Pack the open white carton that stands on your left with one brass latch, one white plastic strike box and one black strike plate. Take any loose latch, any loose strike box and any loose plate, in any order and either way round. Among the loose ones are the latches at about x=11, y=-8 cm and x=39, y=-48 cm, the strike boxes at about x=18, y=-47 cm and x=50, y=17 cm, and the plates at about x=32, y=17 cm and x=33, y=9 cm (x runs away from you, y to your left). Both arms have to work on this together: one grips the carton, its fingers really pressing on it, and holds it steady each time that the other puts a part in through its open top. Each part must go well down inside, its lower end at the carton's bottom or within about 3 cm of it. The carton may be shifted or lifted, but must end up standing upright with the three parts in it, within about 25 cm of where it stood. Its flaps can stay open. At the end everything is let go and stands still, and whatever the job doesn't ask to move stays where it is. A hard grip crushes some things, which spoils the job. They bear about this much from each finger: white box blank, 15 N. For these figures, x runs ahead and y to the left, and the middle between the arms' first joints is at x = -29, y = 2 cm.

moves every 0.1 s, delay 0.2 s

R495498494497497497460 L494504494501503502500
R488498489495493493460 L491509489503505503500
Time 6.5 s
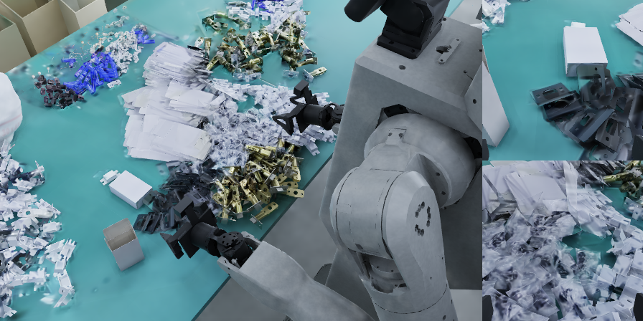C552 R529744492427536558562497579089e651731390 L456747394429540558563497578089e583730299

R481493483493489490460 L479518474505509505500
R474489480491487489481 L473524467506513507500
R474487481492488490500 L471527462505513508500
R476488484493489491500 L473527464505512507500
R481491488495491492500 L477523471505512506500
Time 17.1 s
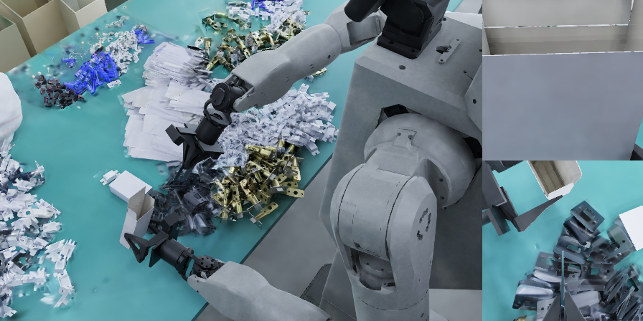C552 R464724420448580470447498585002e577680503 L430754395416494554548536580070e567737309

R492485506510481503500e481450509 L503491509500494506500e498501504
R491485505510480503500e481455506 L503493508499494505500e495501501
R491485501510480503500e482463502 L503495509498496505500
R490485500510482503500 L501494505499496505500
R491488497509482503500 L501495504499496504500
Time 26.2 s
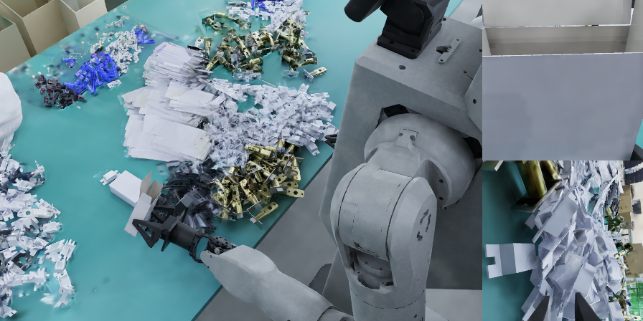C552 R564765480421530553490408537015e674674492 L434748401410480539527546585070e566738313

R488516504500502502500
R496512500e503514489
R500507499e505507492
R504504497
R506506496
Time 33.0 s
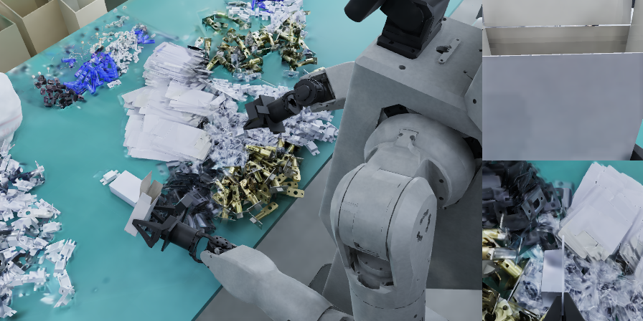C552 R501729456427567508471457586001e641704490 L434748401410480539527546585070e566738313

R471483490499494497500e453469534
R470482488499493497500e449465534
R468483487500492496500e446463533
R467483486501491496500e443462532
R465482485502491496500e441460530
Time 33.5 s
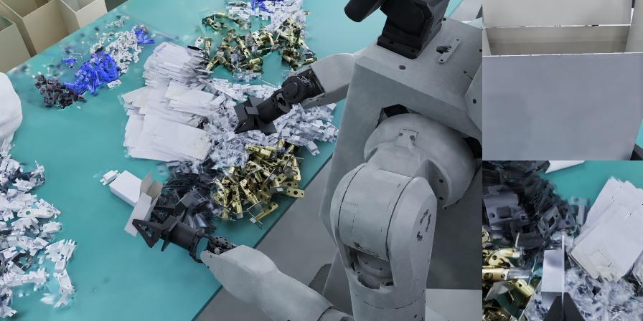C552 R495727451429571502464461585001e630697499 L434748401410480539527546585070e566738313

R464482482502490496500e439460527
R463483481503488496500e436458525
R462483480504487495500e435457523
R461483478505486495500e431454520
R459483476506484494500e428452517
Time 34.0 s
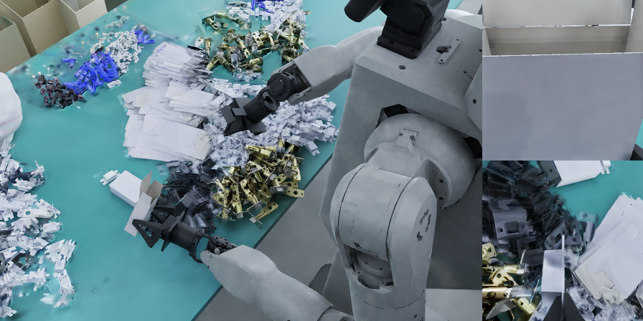C552 R487724447432574497455462581001e616688505 L434748401410480539527546585070e566738313

R456483472508482494500e421447514
R453482470509480493500e416443510
R449481467510478492500e410439505
R445481464511476492500e406436499
R442480461512474492500e402433492
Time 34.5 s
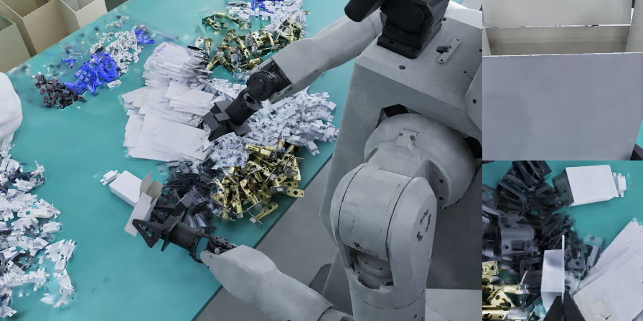C552 R478722440438578491442463572001e598677509 L434748401410480539527546585070e566738313

R439479460513473491500e400431485
R439478453513475492500e400439476
R440478447512477493500e403447468
R449485447509483495500e418466466
R458495448507488497500e433483465
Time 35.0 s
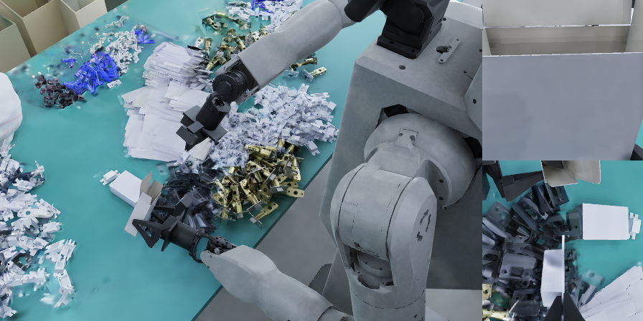C552 R463719429449584484424464553001e573664507 L434748401410480539527546585070e566738313

R469505460504492498500e452496471
R480515471502496498500e470507478
R492513486
R500507499
R501502503
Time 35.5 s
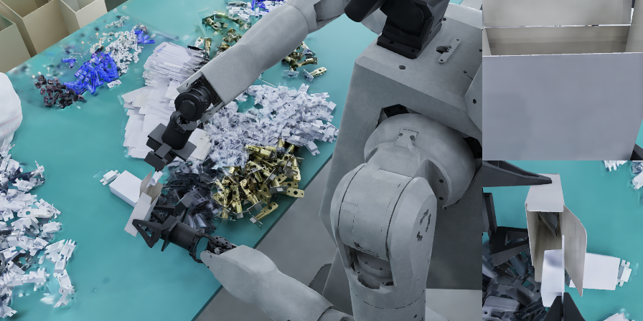C552 R448719412454587483416463540001e551659496 L434748401410480539527546585070e566738313

R500500502
hold
hold
L498497502501502504500
L495494503502504509500
L492492503503506512500
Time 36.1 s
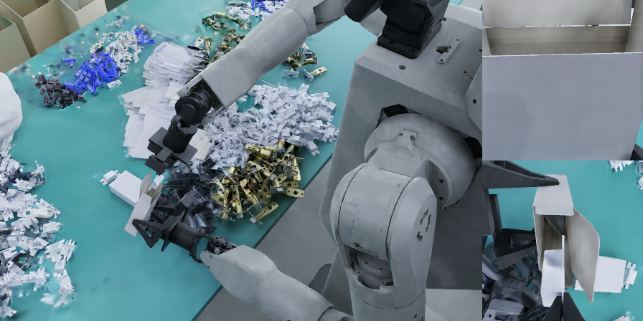C552 R449720412454587483416464540001e551660496 L434748401410480539527546585070e565738312

L491490504503507513500
L492491503502506512500
L493493503501505510500
L497497503501503505500
hold
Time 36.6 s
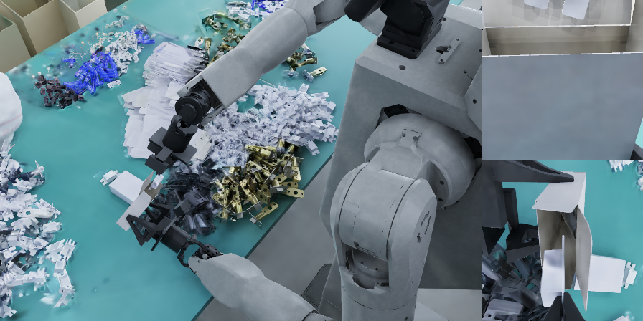C552 R449720412454587483416464540001e551660496 L430744402420461546526546585070e557739311

L503503499499498496500
L506506498498496491500
L509508497497494488500
L512511495497493487500
L510511496498494488500
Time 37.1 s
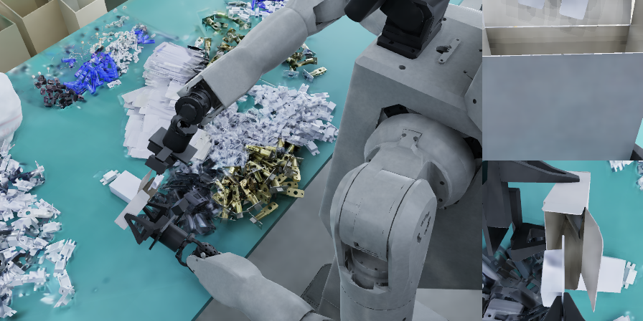C552 R449720412454587483416464540001e551660496 L430745402418465545526547584070e557739311

L508507497499496490500
L505503498499498495500
L502500498
hold
hold
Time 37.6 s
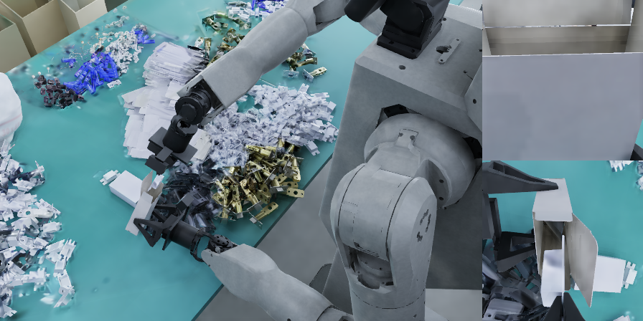C552 R449720412454587483416464540001e551660496 L434749402410481539527546585070e566738313

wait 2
R500497501501500504500 L497495501502500504500
R501494501503500508500 L494490502503500509500
R503491501504500512500 L489482505505500514500
R505490498504499514500 L486477508506500517500
R506489498505499515500 L485475509507500519500
R505488500505500515500 L485475509506501519500
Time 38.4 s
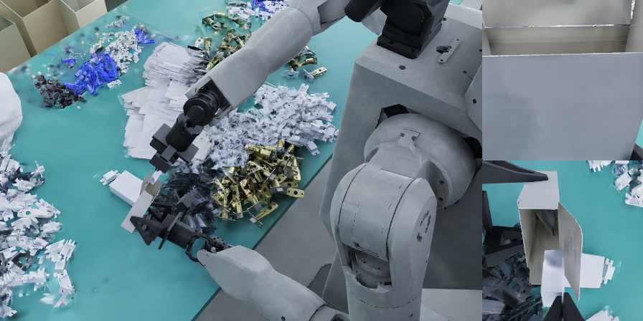C552 R449718413443581488421451538001e554661498 L432744402413466537520544587070e561739315

R504489500504500514500 L485477509506501518500
R505491500504500513500 L487478509506500517500
R504493500503500510500e511516501 L489483508504500513500e486501528
R503495499502500507500e508515500 L493487507503501509500e494501527
R503500498 L496495503503500503500
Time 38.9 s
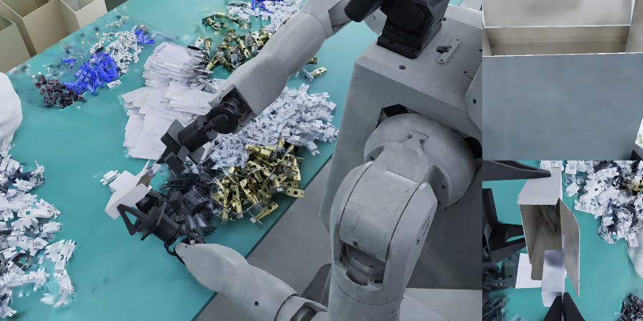C552 R449711414424564494437429532001e560666500 L425733404429437532507539592070e548741322

R501500498 L502499505
R499497499 L501502502
R499497500
R499497500
R499497500 L501501501
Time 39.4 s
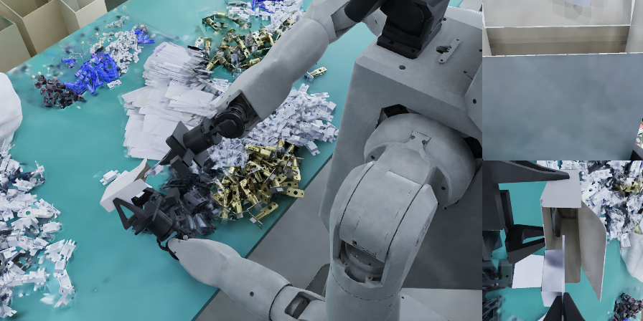C552 R451712413422562495439427531001e562669500 L423729406433432530504537593070e546741328

hold
hold
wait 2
R499503499499500496500 L503506499499500495500
R499506499497500492500 L506511498497500491500
R498509498496500488500 L511518493495499486500
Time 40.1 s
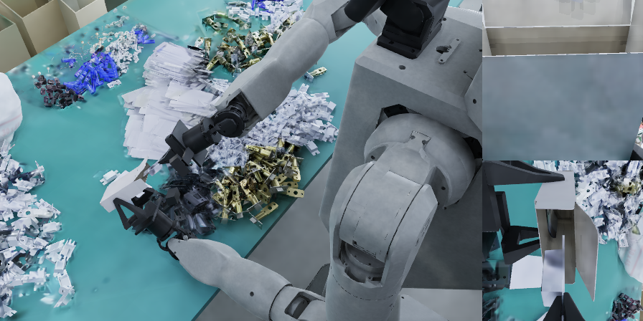C552 R451711413422562495440427531001e562669500 L424730406433433531506538592070e547741328

R495510500495501486500 L514522493494499483500
R495510498494500485500 L516523492494499482500
R495510497494500485500 L515523491494499482500
R495510498495500485500 L514520491494499482500
R495509498495500486500 L513519491495499483500e518495478
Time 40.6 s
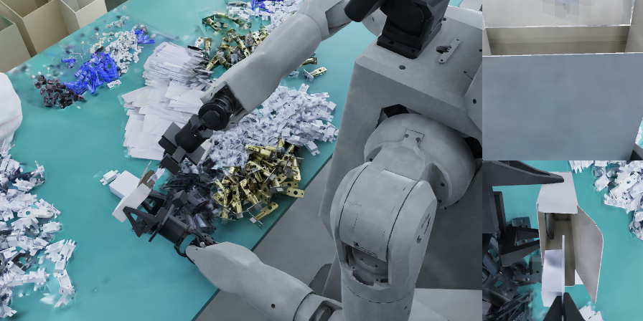C552 R451717414438578490425445537001e558666499 L429741405418457538517544588070e559740322

R496507498496500489500 L511513494496499488500e508497478
R498506499498500492500 L507509496496500492500
R499504498499499496500 L502503496498500497500
R500502498 L499498498
R502503499 L499497500
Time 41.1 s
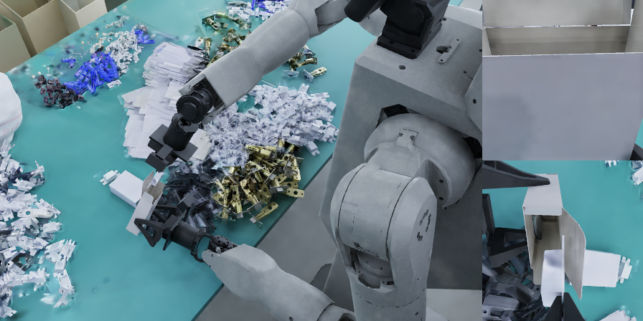C552 R448720413453587485417462541001e553662496 L434750402410480539527546584070e567738315

R502504500 L499497500
R502503499 L499498500
R501502499 L499497500
L499498500
L499498500
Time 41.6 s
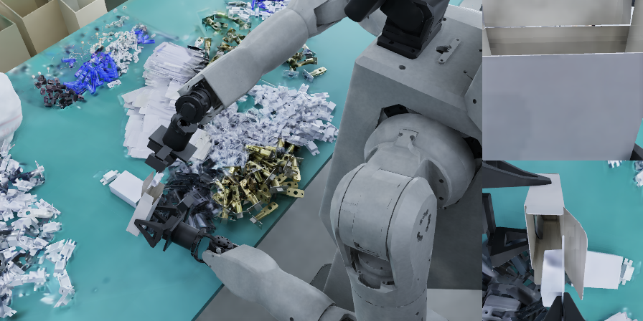C552 R449720413454587484416463540001e552662496 L434750401410481539527546584070e568738315

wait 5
R501506499500501501500
R501512497500501503500
R500518495
R500520493499500501500
R496518493
R492516494
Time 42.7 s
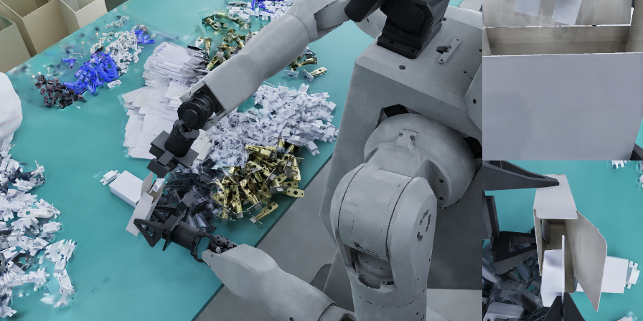C552 R449725411453587484417463541001e552665495 L434749402410480539527546585070e567738315

R490517494
R489518492
R489519493e494518487
R490519493e496519487
R492518494
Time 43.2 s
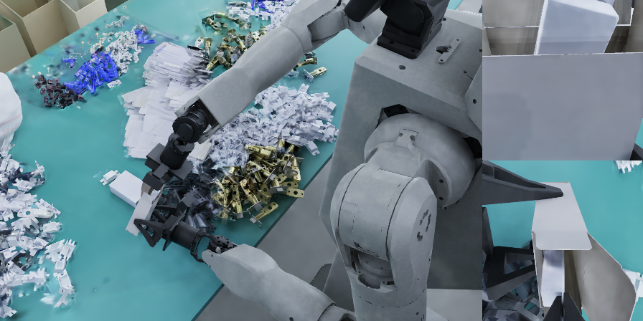C552 R445733409452586484417462541001e550670491 L434749402410480539527546585070e567738315

R492513495
R494505497
R497501499
R499499500500500501514
R499499500500500501507
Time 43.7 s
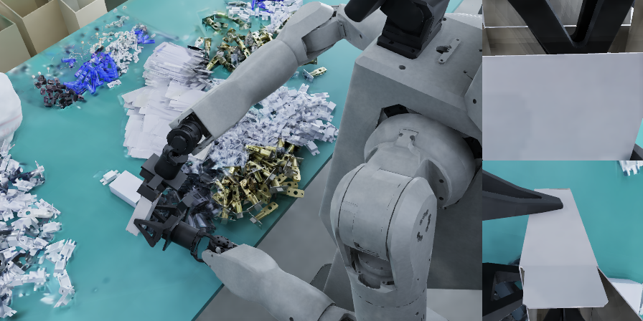C552 R441739407452586484417462541001e548675487 L434749402410480539527546585070e567738315

hold
hold
hold
hold
hold
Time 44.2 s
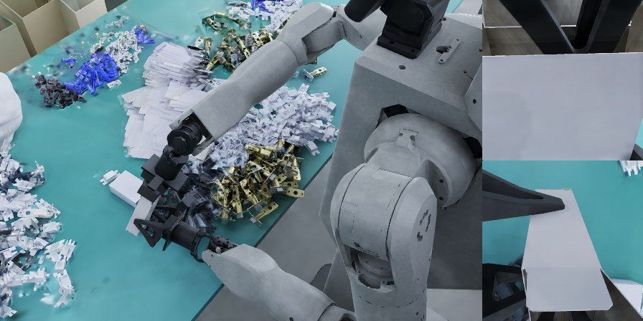C552 R441739407452586484417462541007e548675487 L434749402410480539527546585070e567738315

R505492502
R510483505
R515471508
R516464515e516488519
R513469514e514490516
R510480510
R506492505
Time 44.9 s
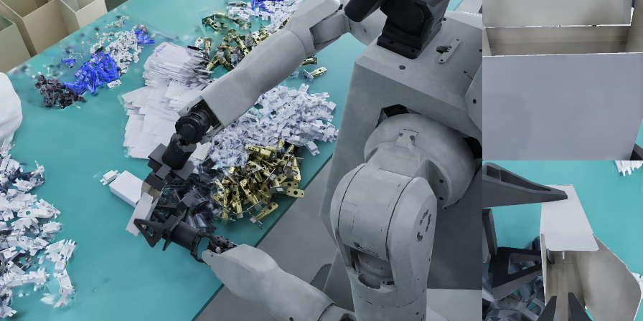C552 R447729409451586483417461541007e552672492 L434749402410480539527546585070e567738315

R502496502
hold
hold
R507492505500502500527
R515485510499503501527
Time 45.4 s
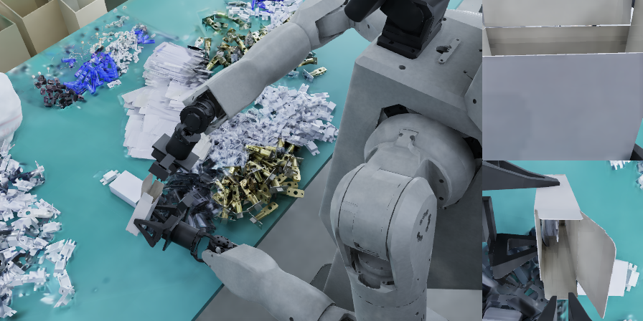C552 R449726412451586484418461541007e555670495 L434749402410480539527546585070e567738315

R521491514497507504515 L501502499501501498500
R523503523496512506500 L502504497502501495500e498499490
R531513524495514505500 L505508493504502492500e502498485
R536519524494516505500 L507512490505504490500
R536518521494515505500 L512519488507505486500
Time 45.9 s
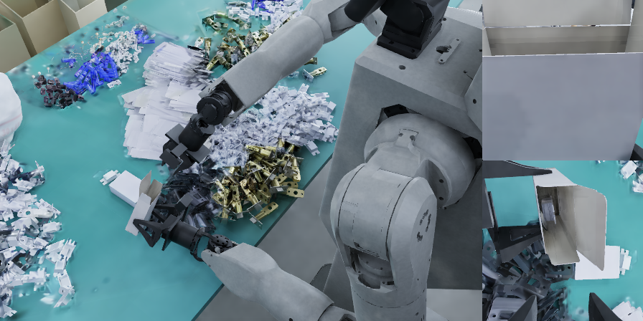C552 R456721416443581486426457552033e564671500 L434749401410483539529542586070e568738314

R534517519494513504500 L513521485509505483500
R530514518494513504500 L513519484509505483500
R528513518494513505500 L513519485509505484500
R530515518494513505500e541513504 L512517487507505486500
R532517517493513504500e540506506 L510516488506504487500e506494483
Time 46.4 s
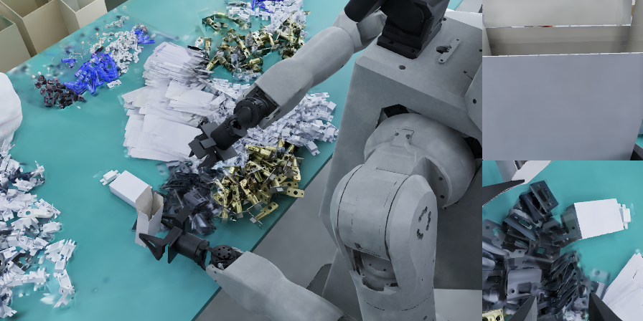C552 R470727427433574495446456572033e586682504 L439756396411499546545518587070e572736307

R530512520494514505500 L508514491505503490500e503496486
R528509522495515507500 L506514492503503493500
R535517520494515505500 L504516495502502496500
R538519520493515505500e547506498 L503518497501501497500
R538517523493517506500e549505496 L503518499
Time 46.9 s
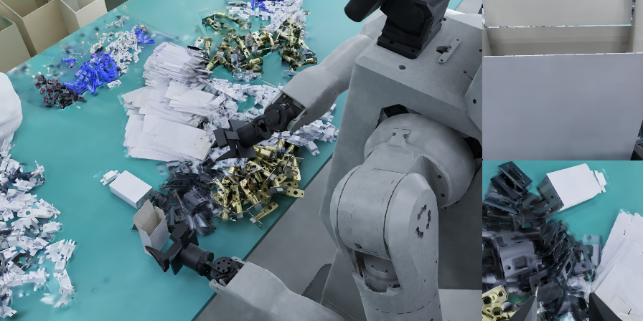C552 R483731436424565505470459586033e606689505 L442762392415509552552501585070e575734302

R538514527493518507500 L502515499
R543521521492518507500 L502511499
R548526515493517506500 L501508500
R550530503494515505500e552517477 L500506501
R550533493494513505500e550521471 L500506501
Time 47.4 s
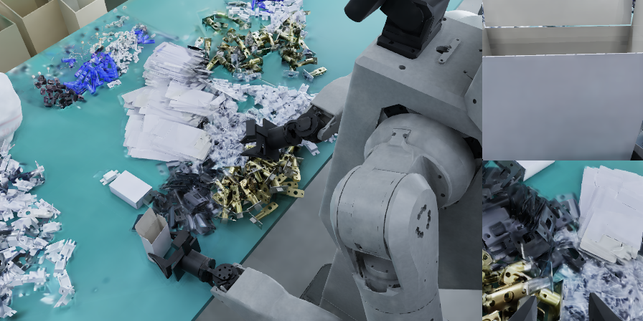C552 R501739447420556521503469595033e628692502 L443769391416511552553499585070e575734302

R552537480495512505500e548526465 L500506501
R560544470495512504500e551528459 L501506501
R557543469495510503500e550527457 L501506500
R551538471495509503500e547525457 L501505500
R540529478497507502500e538519465 L501505500
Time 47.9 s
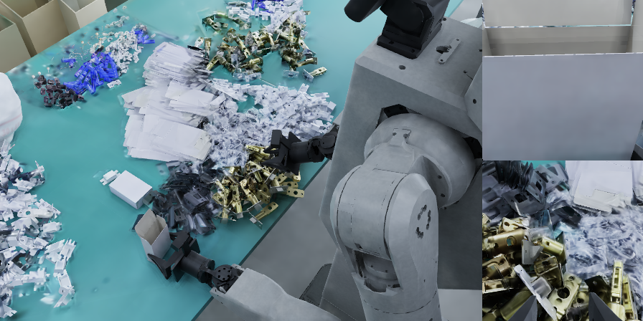C552 R516748445420553529517474595033e643697494 L442770391415510552553499585070e574734302

R531522482497506501500e528514473 L502505500
R522517487498504500500e519509482 L501504500
R513510492 L501504499
R503502500 L501504499
R498498503 L501503500
